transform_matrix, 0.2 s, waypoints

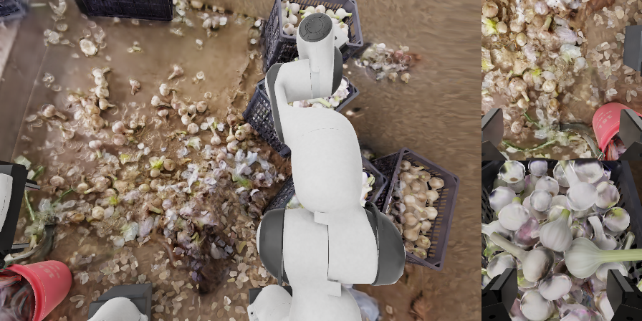R 784 -404 398, 26 -45 -86, -82 -57 5, 65. L 325 266 630, -3 2 -100, -100 0 3, 85. Camera 307 -27 1067, 24 -14 -96, -4 -99 14
right matrix: 0.512 -0.819 0.259 0.784 -0.689 -0.571 -0.446 -0.404 0.513 0.050 -0.857 0.398; gripper: 0.065
left matrix: -0.006 -0.999 -0.032 0.325 -1.000 0.005 0.017 0.266 -0.017 0.032 -0.999 0.630; gripper: 0.085

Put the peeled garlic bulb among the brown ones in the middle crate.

right matrix: 0.504 -0.822 0.266 0.789 -0.686 -0.568 -0.454 -0.404 0.524 0.047 -0.850 0.399
left matrix: -0.006 -0.999 -0.031 0.325 -1.000 0.005 0.017 0.266 -0.016 0.032 -0.999 0.630
